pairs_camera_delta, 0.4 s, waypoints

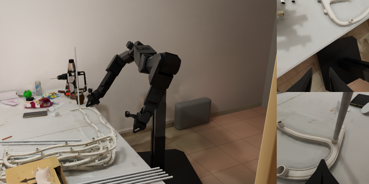R -409 109 2285, -59 65 -48, -76 -24 60, 0. L -20 224 1697, -43 71 56, 9 -58 81, 29. Base. Camera 910, 0 -94 -34

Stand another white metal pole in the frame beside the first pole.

R: position x=+6 y=+5 z=+3 rotation rx=+0.8 ry=-0.2 rz=-1.6 | L: position x=+45 y=+48 z=-86 rotation rx=-4.8 ry=-3.3 rz=-15.1 grip=-5 | base forward=+0 left=+0 turn_left=+0.0
